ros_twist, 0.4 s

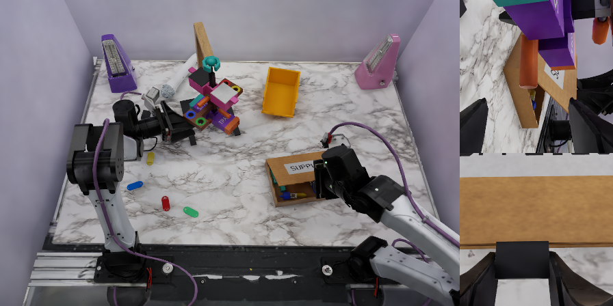R 206 -203 111, 65 10 -75, 16 -99 0, 30. L 389 166 110, 42 -90 -11, -15 -19 97, 52. Camera -175 60 936, 50 -1 -87, 0 -100 1

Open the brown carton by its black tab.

right_twist: {linear: {x: 0.094, y: 0.016, z: 0.097}, angular: {x: -0.02, y: 0.12, z: 0.00}}
right_gripper: {position: 0.026}
left_twist: {linear: {x: 0.000, y: 0.000, z: 0.000}, angular: {x: 0.00, y: 0.00, z: 0.00}}
left_gripper: {position: 0.052}
